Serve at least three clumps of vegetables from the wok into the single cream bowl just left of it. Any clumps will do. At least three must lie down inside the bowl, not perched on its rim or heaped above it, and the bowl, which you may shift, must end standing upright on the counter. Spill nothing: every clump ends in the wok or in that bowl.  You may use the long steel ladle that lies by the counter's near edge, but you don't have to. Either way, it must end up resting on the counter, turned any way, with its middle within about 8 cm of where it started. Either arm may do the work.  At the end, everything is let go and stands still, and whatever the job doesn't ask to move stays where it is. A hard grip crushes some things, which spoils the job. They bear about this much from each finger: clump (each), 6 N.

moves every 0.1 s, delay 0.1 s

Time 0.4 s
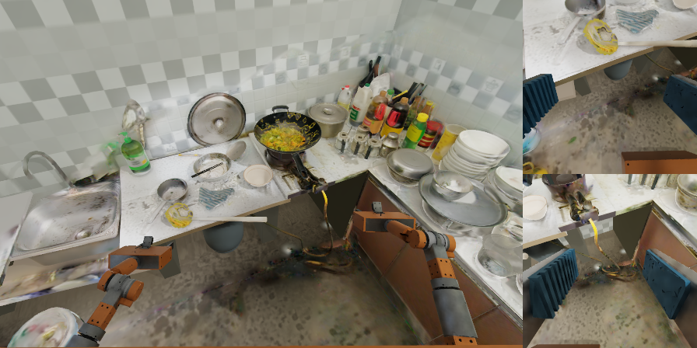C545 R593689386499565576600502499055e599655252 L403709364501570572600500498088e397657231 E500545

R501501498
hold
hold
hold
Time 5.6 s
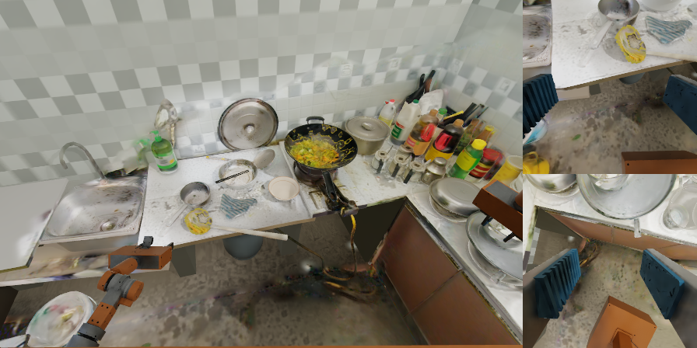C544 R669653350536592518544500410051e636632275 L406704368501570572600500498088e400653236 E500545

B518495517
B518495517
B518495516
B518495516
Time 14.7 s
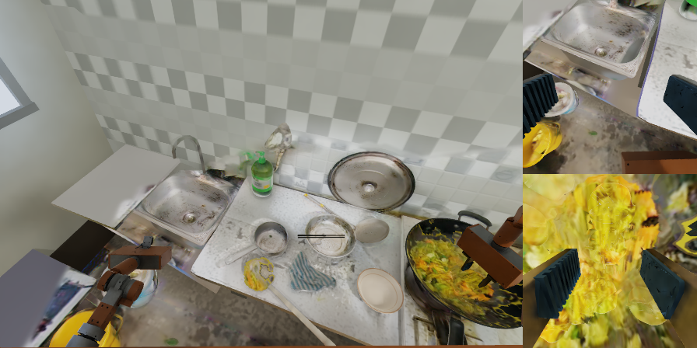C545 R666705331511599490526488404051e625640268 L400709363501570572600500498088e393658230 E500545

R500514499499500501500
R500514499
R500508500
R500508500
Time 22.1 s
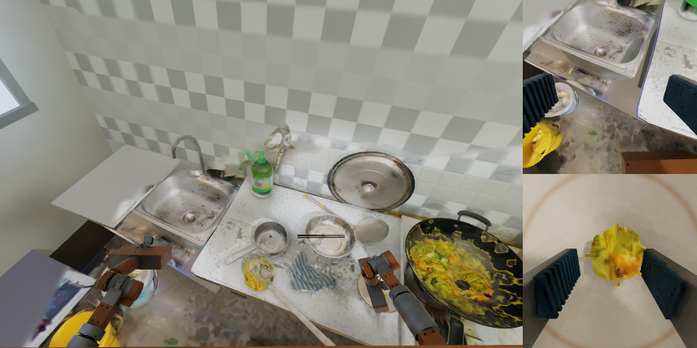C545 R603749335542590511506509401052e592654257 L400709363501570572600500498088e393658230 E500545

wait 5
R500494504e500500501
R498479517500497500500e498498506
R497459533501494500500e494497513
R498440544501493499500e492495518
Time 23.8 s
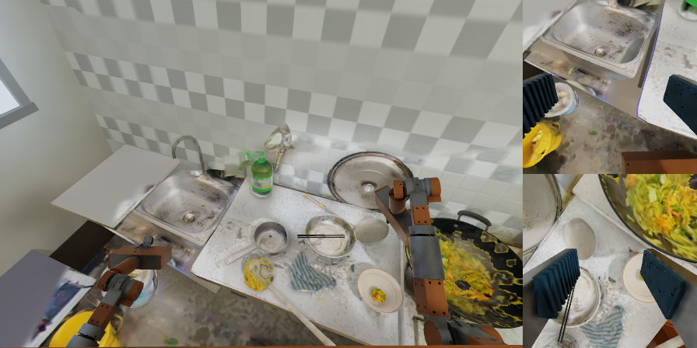C545 R608682363539590520528509405052e584647276 L400709363501570572600500498088e393658230 E500545

R501490501e498498503
hold
hold
hold
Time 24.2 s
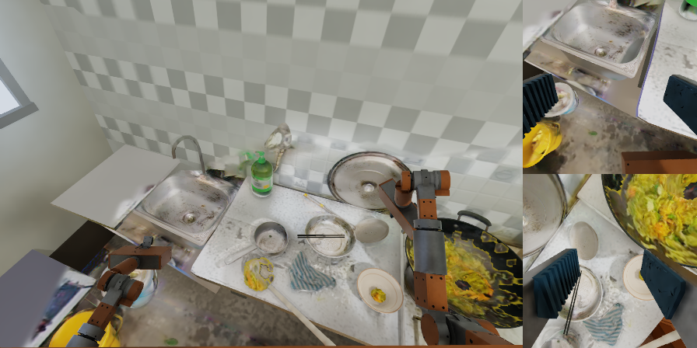C545 R608677364538590521529510405052e584645278 L400709363501570572600500498088e393658230 E500545

hold
R516509496497500500500e508501498
R556530483491501501500e529501495
R601549464485502503500e553500490
R627556445482504505500e568496486
R625546437485505508500e569491484
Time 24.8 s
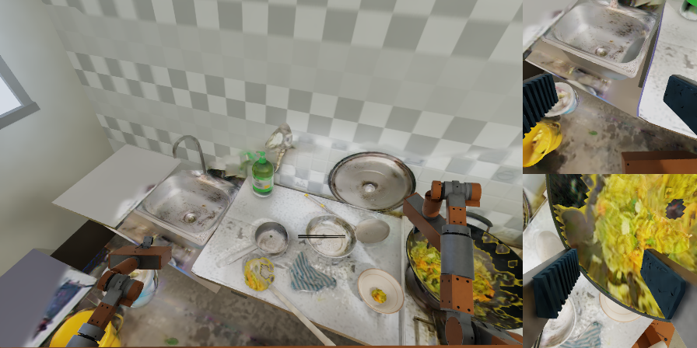C545 R637692353535594506529495404052e598645275 L400709363501570572600500498088e393658231 E500545

R605531440490505508500e560489483
R566516459495503505500e538491488
R525506483e515496495
R505501497
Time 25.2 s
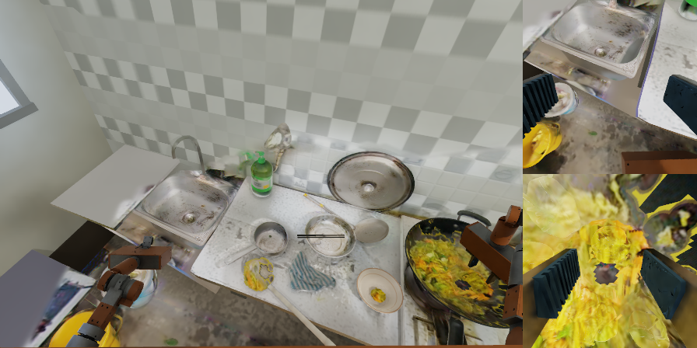C545 R673704333526596492525485404052e619642270 L400709363501570572600500498088e393658230 E500545

hold
hold
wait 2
R501505500500500500495
R503511500500501500495
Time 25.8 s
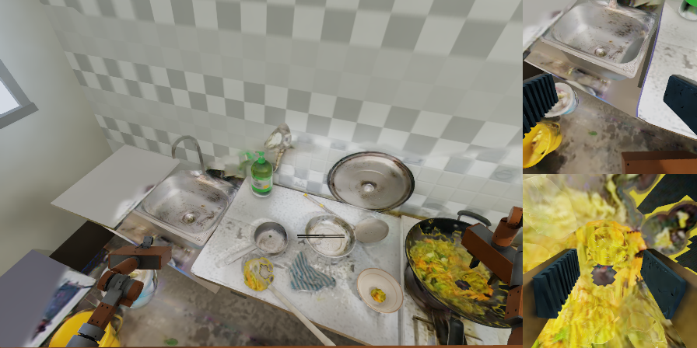C545 R674705333526596492525485404051e619642270 L400709363501570572600500498088e393658230 E500545

R503514499
R502512499
R502511499
R503513500
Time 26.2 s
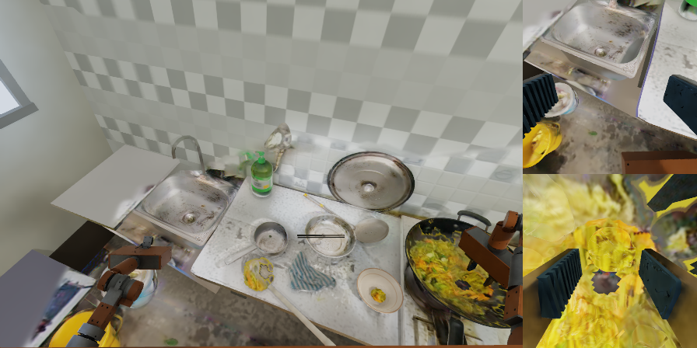C545 R675710333526596492525485404049e619642270 L400709363501570572600500498088e393658230 E500545

R503513499
R503512499
R502509499
R501507499
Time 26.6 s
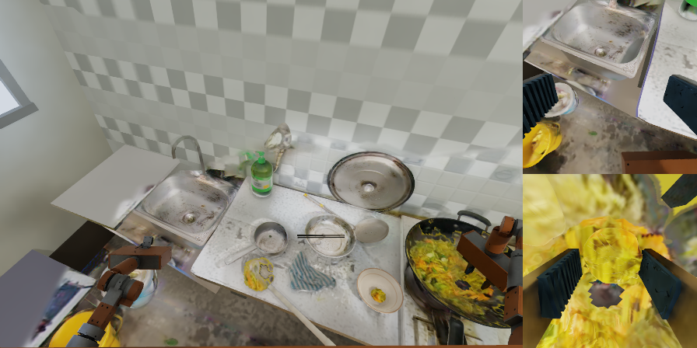C545 R676715333526596492525485404049e620642270 L400709363501570572600500498088e393658230 E500545

R502505499500500499495
R501504499500500499495
R500502500500500500495
R500501500500500501495
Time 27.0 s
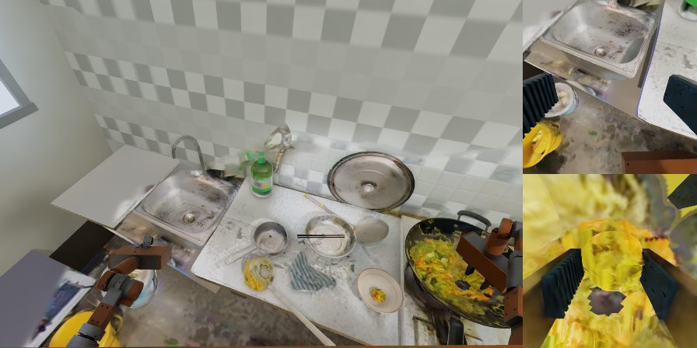C545 R677717333527596492525485404045e620642270 L400709363501570572600500498088e393658230 E500545

R500500500500500500495
R500500500500500500495
R500500500500500500495
R500500500500500500495
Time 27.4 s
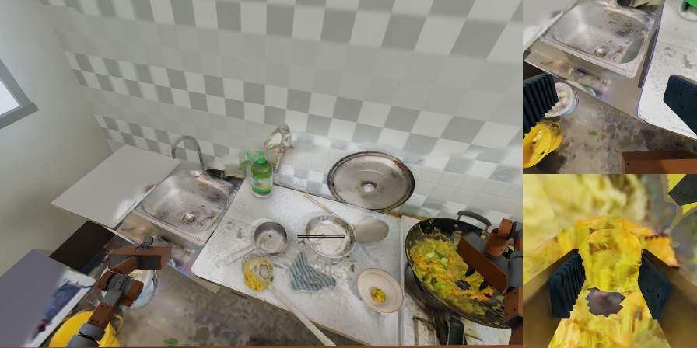C545 R676718333526596492525485404039e620642270 L400709363501570572600500498088e393658230 E500545

R500500500500500500495
hold
hold
hold
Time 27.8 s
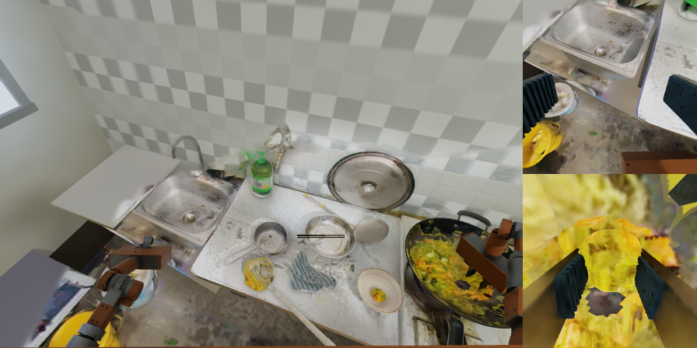C545 R676718333526596492525485404035e620642270 L400709363501570572600500498088e393658230 E500545

hold
R499494500
R498488500
R498487501
R499487501
R499487501
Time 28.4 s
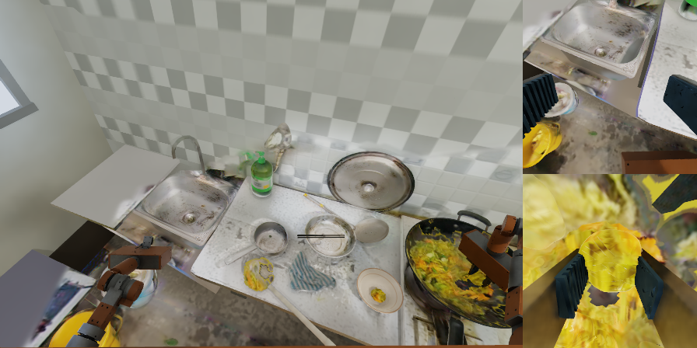C545 R676713333527596492524485404035e620642270 L400709363501570572600500498088e393658230 E500545

R498487501
R499492501
R500498501
hold
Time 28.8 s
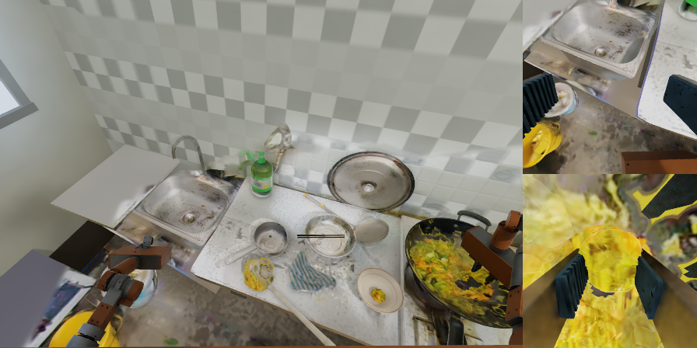C545 R676709333527596492524485404035e619642270 L400709363501570572600500498088e393658230 E500545

hold
R494498503500499499500e496502500
R475493510501498497500e485507500
R451486519503498494500e470512499
R428479526505497493500e458516497
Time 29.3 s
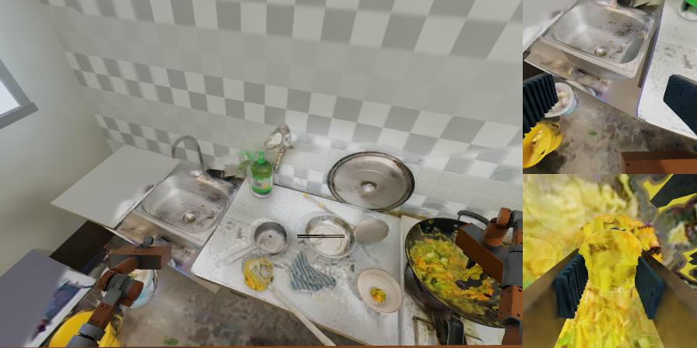C545 R669706336530595493525485404035e614644270 L400709363501570572600500498088e393658230 E500545

R407472528508496493500e449516495
R398465524512496494500e446515492
R395462517514497497500e446512490
R403462509513498500500e452508490
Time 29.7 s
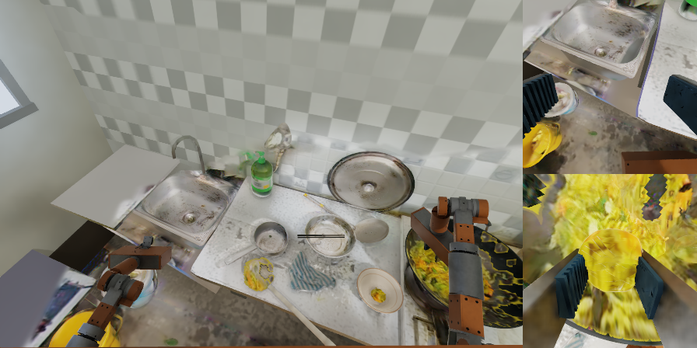C545 R630692346540592508528496404035e595650267 L400709363501570572600500498088e393658230 E500545

R423467504511498501500e462505492
R453479501508499501500e476502494
R481493499503500501500e490501497
R497499499
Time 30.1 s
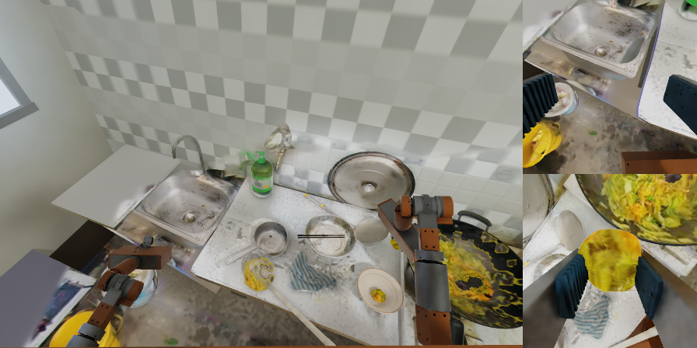C545 R603681348538590521530510405035e581652264 L400709363501570572600500498088e393658230 E500545

hold
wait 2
R500504503500499500500e502500499
R499516509500496499500e508501497
R498533514500492498500e516503493
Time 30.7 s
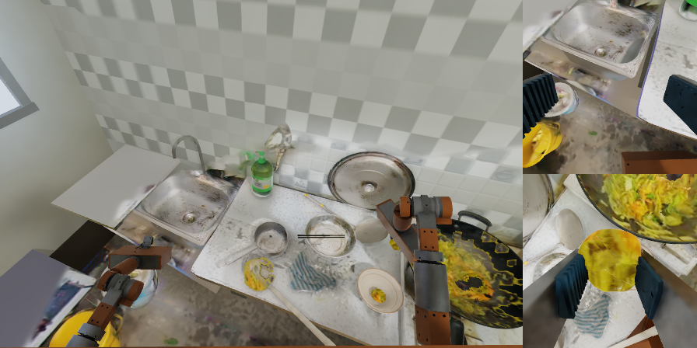C545 R602682349538590522531510405035e582652263 L400709363501570572600500498088e393658230 E500545

R498550515500490498500e522504489
R500563510499490500500e527503488
R502575502498491501500e531502486
R507581490497493502500e532501485
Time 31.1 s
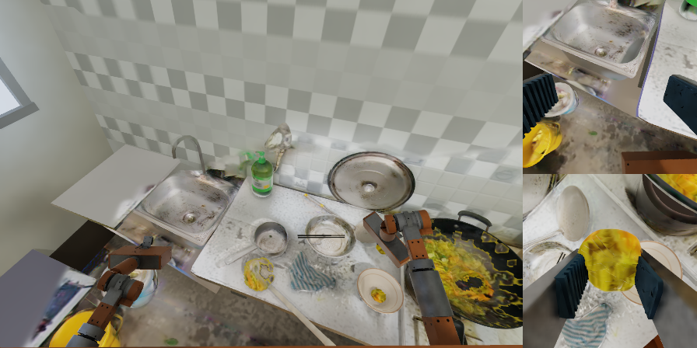C545 R601705355535589528545510411035e591653259 L400709363501570572600500498088e393658230 E500545

R513580479497496503500e530500485
R520576471496498502500e529499485
R523562469496500502500e524498488
R521546473498501502500e519498490
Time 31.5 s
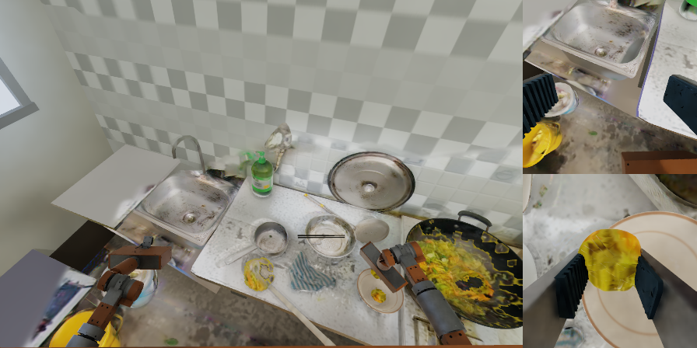C545 R605738347529592526549509414035e603654253 L400709363501570572600500498088e393658231 E500545

R515527482e512499493
R507510493e504499498
R501501499
hold
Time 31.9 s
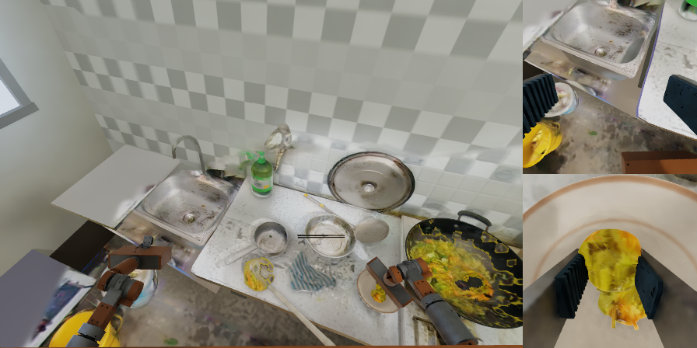C545 R611749341529593525548508413035e608653250 L400709363501570572600500498088e393658230 E500545

hold
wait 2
R500500500499500500518
R500500500499500500518
R500500500500500500509
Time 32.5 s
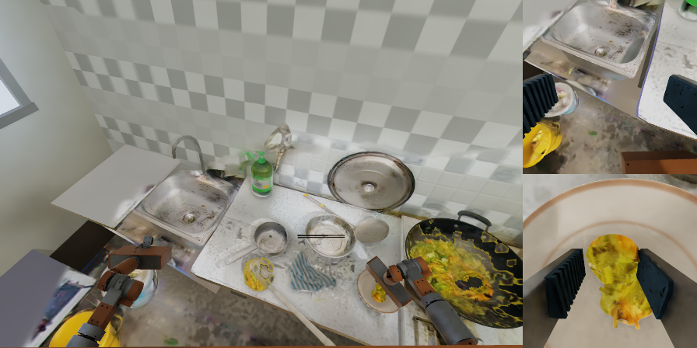C545 R611748341529593525548508413048e608653251 L400709363501570572600500498088e393658230 E500545

hold
hold
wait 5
R498495504e498500501
R491480513501500499500e492501504
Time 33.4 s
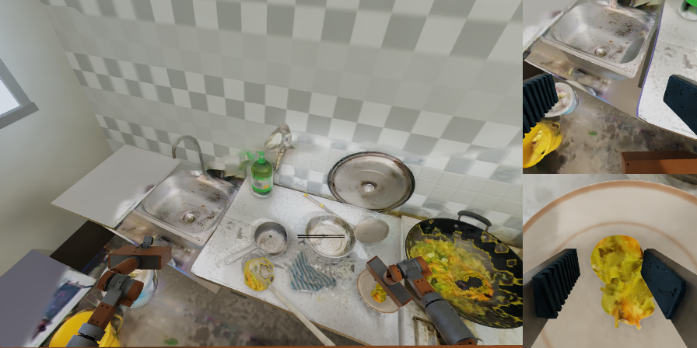C545 R611748341529593524548508413052e607653251 L400709363501570572600500498088e393658231 E500545

R483461522502499498500e485502508
R479442529503499498500e478502511
R481429529503501497500e473501514
R485421523503504497500e469500516
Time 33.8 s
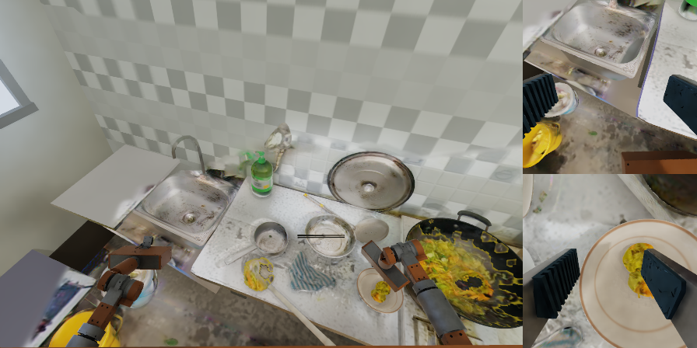C545 R605729350532591526549508413052e600654254 L400709363501570572600500498088e393658230 E500545

R490418513503507498500e468499515
R496421502503509499500e469498514
R499432493502510500500e472497513
R501445486501510502500e476496511
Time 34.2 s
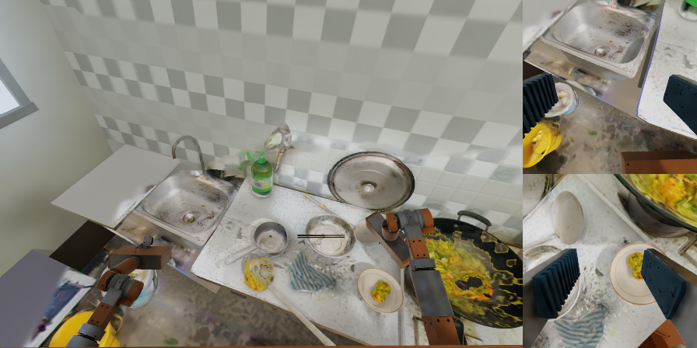C545 R602695352538589524539508408052e588653261 L400709363501570572600500498088e393658230 E500545

R500462486500508502500e482497508
R500478491500505502500e489498505
R500492497e496499501
hold
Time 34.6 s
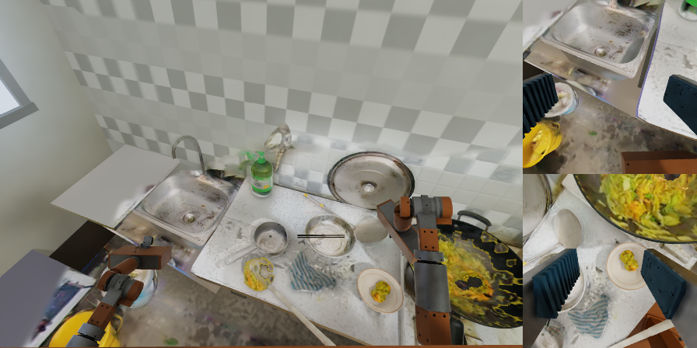C545 R603681347538590521529509405052e581652264 L400709363501570572600500498088e393658230 E500545

hold
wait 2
R509505502500501501500e504500501
R533519505500506504500e517499503
R561533507500513509500e532497506
